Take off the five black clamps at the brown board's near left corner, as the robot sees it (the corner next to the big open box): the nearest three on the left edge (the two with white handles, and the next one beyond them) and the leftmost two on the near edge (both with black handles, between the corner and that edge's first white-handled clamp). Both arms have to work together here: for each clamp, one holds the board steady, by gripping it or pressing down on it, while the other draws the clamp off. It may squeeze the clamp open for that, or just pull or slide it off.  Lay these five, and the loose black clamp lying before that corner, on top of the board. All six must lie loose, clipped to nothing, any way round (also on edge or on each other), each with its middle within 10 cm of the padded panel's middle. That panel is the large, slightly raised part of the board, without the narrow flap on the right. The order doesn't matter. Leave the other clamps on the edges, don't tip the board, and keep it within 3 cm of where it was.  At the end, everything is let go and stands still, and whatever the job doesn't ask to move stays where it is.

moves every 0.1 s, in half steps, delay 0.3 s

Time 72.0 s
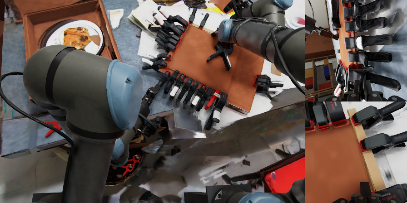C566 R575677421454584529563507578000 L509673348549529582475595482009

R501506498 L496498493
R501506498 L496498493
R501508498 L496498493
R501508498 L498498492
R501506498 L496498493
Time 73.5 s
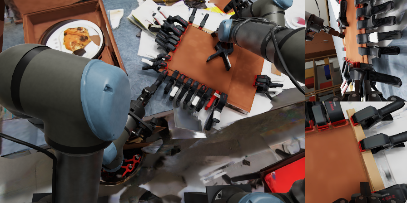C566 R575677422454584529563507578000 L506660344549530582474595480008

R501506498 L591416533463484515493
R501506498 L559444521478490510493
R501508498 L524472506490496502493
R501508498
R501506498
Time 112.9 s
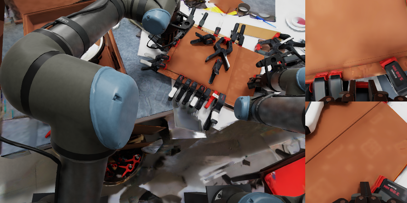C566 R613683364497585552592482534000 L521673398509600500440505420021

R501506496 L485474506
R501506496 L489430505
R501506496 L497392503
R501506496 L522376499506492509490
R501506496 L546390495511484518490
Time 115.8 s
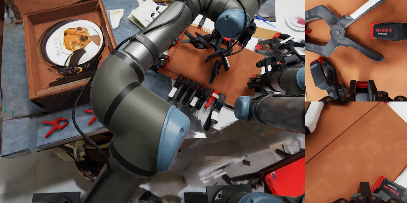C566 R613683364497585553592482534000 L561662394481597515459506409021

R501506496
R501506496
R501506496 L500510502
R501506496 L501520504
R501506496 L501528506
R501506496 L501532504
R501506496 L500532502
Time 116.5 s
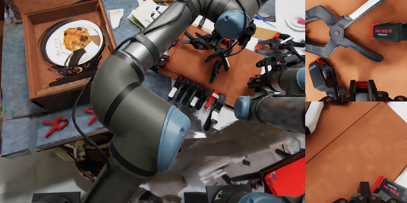C566 R613683364497585553592482534000 L561664393481597515459506409021

R501506496 L498530500
R501506496 L498520500498500500514
R501506496 L498512500498500500508
R501506496 L500506500498500500508
R501506496
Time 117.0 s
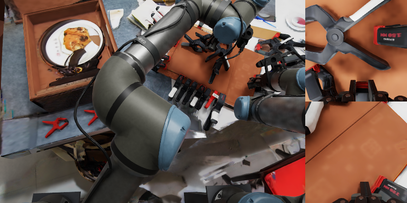C566 R613683364497585553592482534000 L561669394481597515459506409021

R501506496
R501506496
R501506496
R501506496
R501506496
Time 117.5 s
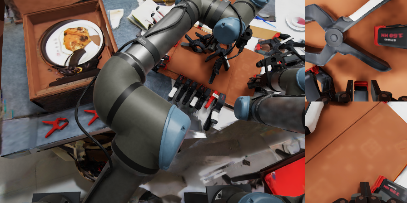C566 R613683364497585553592482534000 L561670394481597514459505409029

R501506496
R501506496 L505460495
R501506496 L510422489
R501506496 L475402481495488489500
R501506496 L435406479491478480500
R501506496 L437440487491480482500
R501506496 L474472496498492492500
R501506496
R501506496
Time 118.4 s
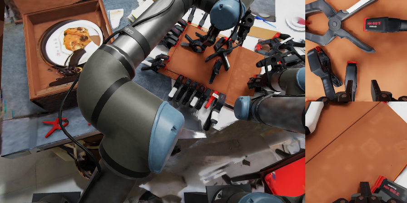C566 R613683364497585553592482534000 L555655391487599509466504406029

R501506496 L500494500
R501506496 L500494500
R501506496 L500496500
R501506496
R501506496
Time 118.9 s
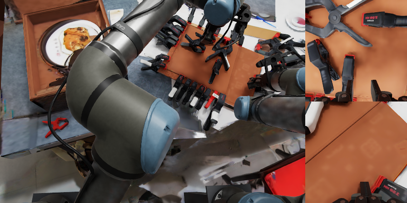C566 R613683364497585553592482534000 L554654391489599508468504405029

R501506496
R501506496
R501506496 L492502502
R501506496 L470504505498498499500
R501506496 L439510511497496497500
R501506496 L408516510494492493500
R501506496 L384522506494490491500
R501506496 L365526496493488489500
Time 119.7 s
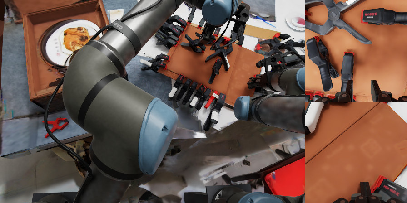C566 R613683364497585553592482534000 L550654391489599508469504405029

R501506496 L356530484495488489500
R501506496 L355534470495488489500
R501506496 L362534458495490489500
R501506496 L375534450495490489500
R501506496 L397530449496492491500
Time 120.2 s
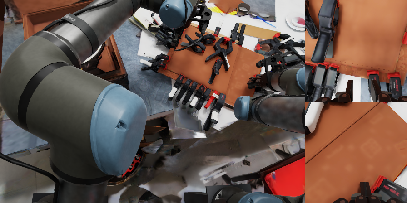C566 R613683364497585553592482534000 L522660390496600503477502403029

R501506496 L422522457498492492500
R501506496 L452516473499496496500
R501506496 L478506487
R501506496 L495502497
R501506496
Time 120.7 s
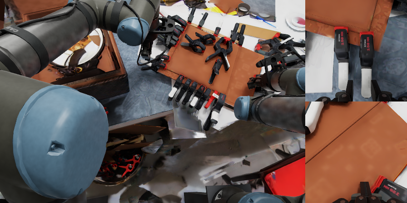C566 R613683364497585553592482534000 L498666380503600500484500401029

R501506496
R501506496
R501506496
R501506496
R501506496
R501506496
R501506496 L501512498500500500506
R501506496 L501522494500498500506
R501506496 L501530494500498500505
R501506496 L501528494
R501506496 L501530496
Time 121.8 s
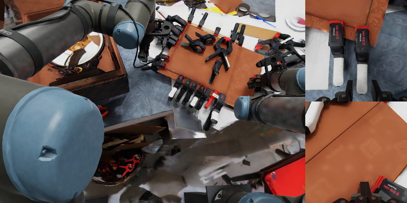C566 R613683364497585553592482534000 L496668379503600500485500401032

R501506496 L501532496
R501506496 L501534498
R501506496 L504532499
R501506496 L504520499500500500466
R501506496 L502510500500500500466
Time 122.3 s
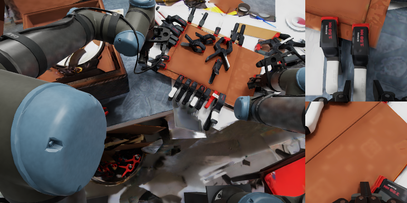C566 R613683364497585553592482534000 L496674378503600500485500401035

R501506496 L500502500500500500468
R501506496 L500502500500500500480
R501506496 L502502500500500500480
R501506496 L502502500500500500480
R501506496 L500500500
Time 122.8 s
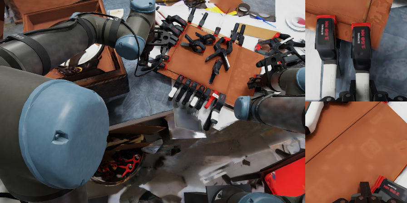C566 R613683364497585553592482534000 L496678377503600500485500401020

R501506496
R501506496
R501506496
R501506496 L498494500499500506490
R501506496 L496490499501500512490
R501506496 L494490499500500510490
R501506496 L492496502
R501506496 L490496502
R501506496 L489496505
R501506496 L487496505
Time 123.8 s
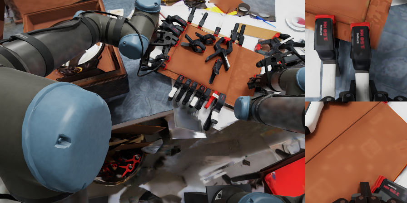C566 R613683364497585553592482534000 L496677377499600500485500401020

R503506495 L487496505
R503506495 L486496503
R503506495 L486496503
R503506495 L486496503
R503506495 L487496505
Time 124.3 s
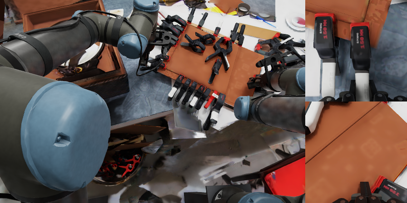C566 R612683364497585553592482534000 L495677377499600500485499401020

R503506495 L486494503
R503506495 L486494503
R505506495 L486494503
R505506495 L487496505
R505506495 L487496505
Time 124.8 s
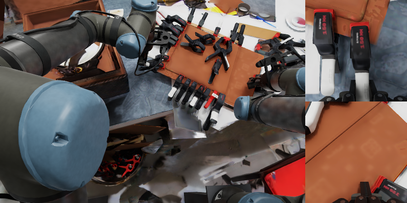C566 R612683364496585553592483535000 L494677377499600499485499401020

R505506495 L487496505
R505506495 L487494505
R505506497 L487494505
R505506497 L484494504
R505506495 L486496503
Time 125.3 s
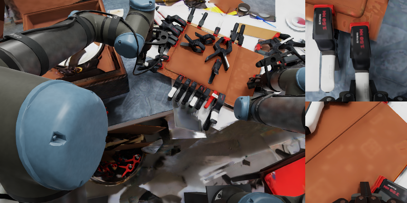C566 R612683364496585553592483535000 L492676378499600499485499401020

R505506495 L486496503
R505506495 L487496505
R505506495 L485496506
R505506495 L487494505
R505506495 L487494505
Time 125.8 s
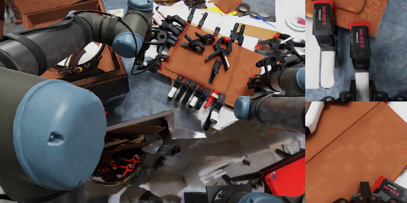C566 R612683364496585553592483535000 L491676378499600499485499401020

R505506495 L486494503
R505506495 L486496503
R505506495 L484496504
R505506495 L487496505
R505506495 L487496505
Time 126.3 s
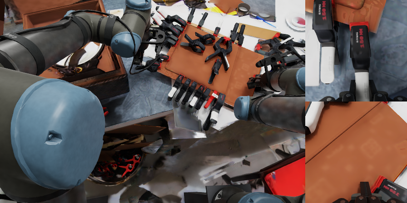C566 R612683364496585553592483535000 L490676378499600499485499401020

R505506495 L487496505
R505506495 L484494504
R505506495 L481492505
R503506495 L482490502
R503506495 L480480503
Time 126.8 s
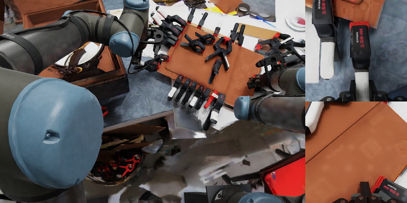C566 R612683364496585553592483535000 L488676378499600499485499401020

R503506495 L482470502
R505506495 L490430502
R505506495 L497394503
R503506495 L521380509509506510490
R503506495 L542396512513512519490
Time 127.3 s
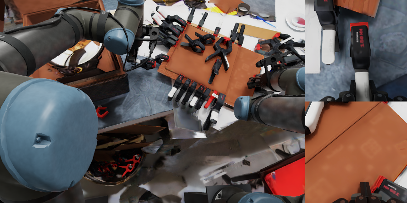C566 R612683364496585553592483534000 L484672379498600499485499401020

R503506495 L540440511511510518490
R503506495 L515472504504504507490
R503506495
R503506495
R503506495
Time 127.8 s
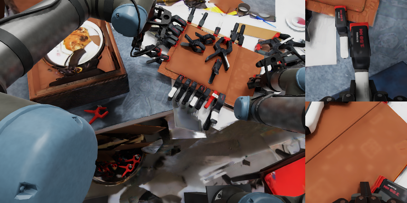C566 R612683364497585553592482534000 L489652381490599505480503402020

R503506495
R503506495
R503506495
R503506495
R503506495
R503506495 L519502510500502502490
R503506495 L569510530501508504490
R503506495 L638524553504518509490
R503506495 L693542558505524511490
R503506495 L713552545507526513490
R503506495 L693554525505522511490
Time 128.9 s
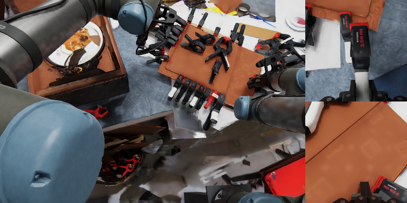C566 R612683364497585553592482534000 L493652383489599506479504402020

R503506495 L636542508504516507490
R503506495 L564524501501508504490
R503506495 L516510498
R503506495
R503506495
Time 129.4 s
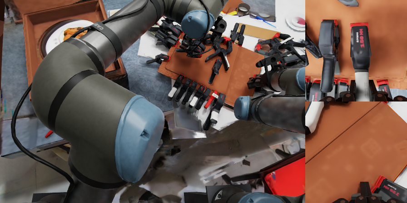C566 R612683364497585553592482534000 L536661392483598513461505408020

R503506495
R503506495
R503506495
R503506495
R503506495
R503506495
R503506495 L500508500
R503506495 L500518500
R503506495 L500526500
R503506495 L500526500
R503506495 L500516500500500500514
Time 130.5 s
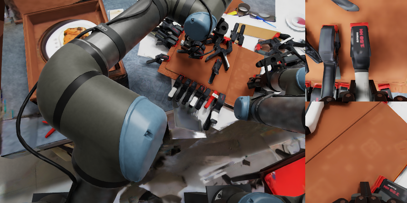C566 R612683364497585553592482534000 L537663392482598513460505408020

R503506495 L500508500500500500509
R503506495 L500504500500500500509
R503506495
R503506495
R503506495
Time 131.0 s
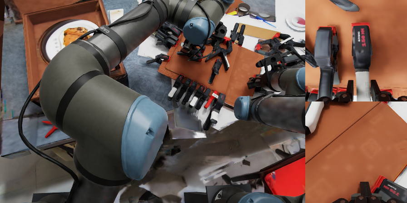C566 R612683364497585553592482534000 L537666392482598513460505408028

R503506495
R503506495
R503506495
R503506495
R503506495
R503506495 L505460495
R503506495 L510422489
R503506495 L473398490495492487500
R503506495 L433406494489486474500
R503506495 L435442497490488476500
R503506495 L475474498498496490500
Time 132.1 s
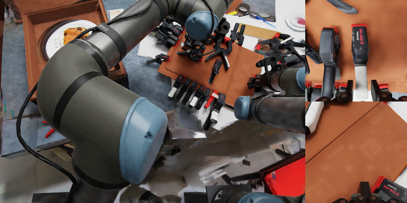C566 R612683364497585553592482534000 L537661391482598513460505408029

R503506495
R503506495
R503506495
R503506495
R503506495
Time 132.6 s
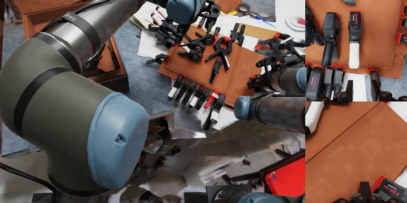C566 R612683364497585553592482534000 L529650390493599508466505406029

R503506495
R503506495
R503506495
R503506495 L486510501497498497500
R503506495 L448534507490492486500
R503506495 L401564510485486473500
R503506495 L369580505481482464500
R503506495 L365580494484480461500
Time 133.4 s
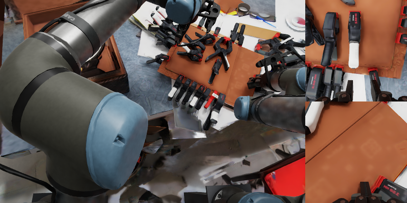C566 R612683364497585553592482534000 L527651390494600507467505406029

R503506495 L384564487487482464500
R503506495 L421540486494486475500
R503506495 L466516494497494488500
R503506495 L492504500
R503506495
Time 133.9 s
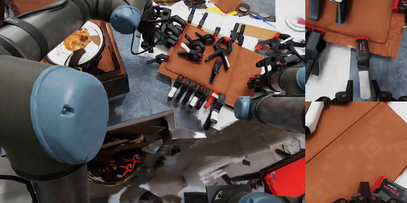C566 R612683364497585553592482534000 L501666389521598496481500402029

R503506495
R503506495
R503506495
R503506495
R503506495
R503506495
R503506495
R503506495 L500510500500500500506
R503506495 L501518498500498500506
R503506495 L503524497500498500505
R503506495 L505526497
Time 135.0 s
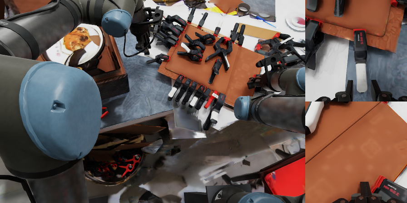C566 R612683364497585553592482534000 L499668389524597496483500402029

R503506495 L506526499
R503506495 L506528499
R503506495 L506528499
R503506495 L508528498
R503506495 L508528498
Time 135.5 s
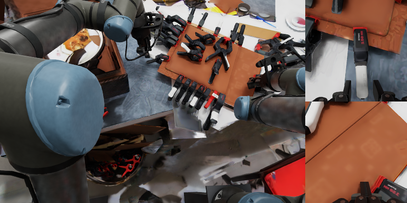C566 R612683364497585553592482534000 L499673389524597496483500401035

R503506495 L507528496
R503506495 L503518497500498500466
R503506495 L501508498500498500466
R503506495 L500500500500498500468
R503506495 L500500500500500500481
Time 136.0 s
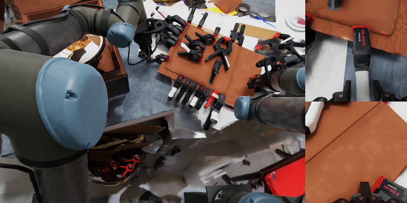C566 R612683364497585553592482534000 L501679388524597496484500401034

R503506495 L500500500500500500481
R503506495 L500500500500500500481
R503506495
R503506495
R503506495
R503506495
R503506495 L498496500501500506490
R503506495 L496490501503500512490
R503506495 L494490501502500510490
R503506495 L492492502
R503506495 L490494502
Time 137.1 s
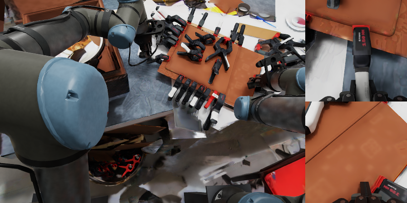C566 R612683364497585553592482534000 L501679388522597496484500401020

R503506495 L489496505
R503506495 L489496505
R503506495 L491496504
R503506495 L488496503
R503506495 L488496503
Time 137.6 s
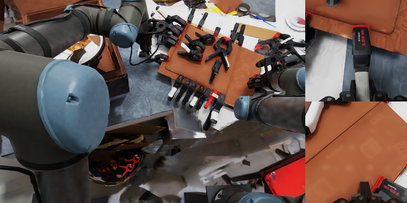C566 R612683364497585553592482534000 L500678388519598497484500401020

R503506495 L486496503
R503506495 L487496505
R503506495 L487496505
R503506495 L489496505
R503506495 L489496505
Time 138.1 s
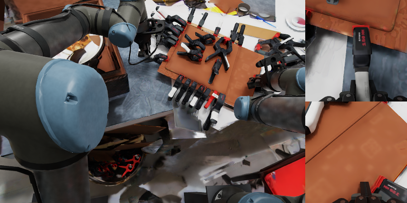C566 R612683364497585553592482534000 L499678389520598497484500401020

R503506495 L487496505
R503506495 L487496505
R503506495 L486496503
R503506495 L488496503
R503506495 L488496503
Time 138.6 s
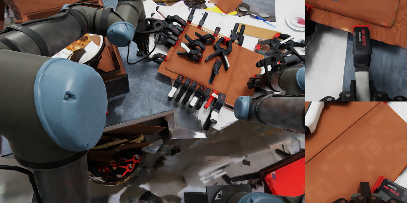C566 R612683364497585553592482534000 L497678389520598497484500401020

R503506495 L489496505
R503506495 L487496505
R505506495 L489496505
R505506495 L489496505
R505506495 L489496505
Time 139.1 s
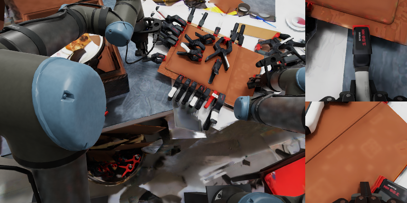C566 R612683364496585553592482534000 L496678389520598497484500401020

R503506495 L487496505
R503506495 L488494503
R505506495 L488494503
R505506495 L488496503
R505506495 L490498502
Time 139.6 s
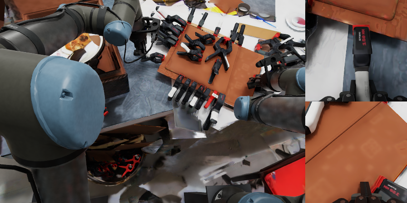C566 R612683364496585553592483534000 L495678390519598497484500401020

R503506495 L492498502
R503506495 L492496502
R503506495 L488494503
R503506495 L484492504
R503506495 L481484505
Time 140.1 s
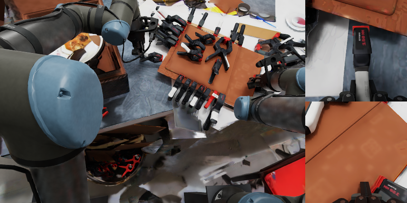C566 R612683364497585553592482534000 L493678390519598497484500401020

R503506495 L483476504
R503506495 L489434505
R503506495 L495398503
R503506495 L522380497504496507490
R503506495 L546390487505490513490
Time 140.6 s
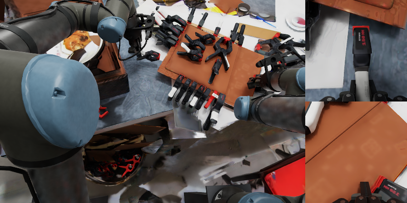C566 R612683364497585553592482534000 L489674391519598497484500401020

R503506495 L575402480509486520490
R503506495 L583408476512484522490
R503506495 L590414474512482526490
R503506495 L588414474512482526490
R503506495 L556444484508488515490
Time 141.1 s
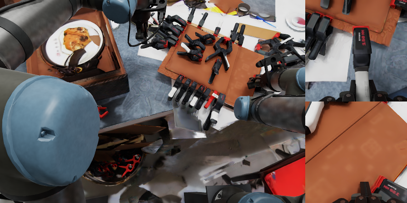C566 R612683364497585553592482534000 L498651389510599501490502400020

R503506495 L523478494503496505490
R503506495
R503506495
R503506495
R503506495
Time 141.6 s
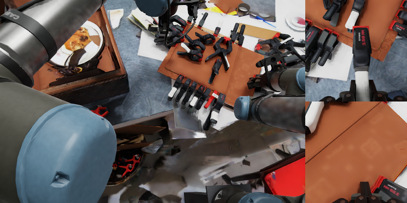C566 R612683364497585553592482534000 L511639385497600508499508400020

R503506495
R503506495
R502468489
R501432485
R504392476
R508386473
R508424482
R502468493
hold
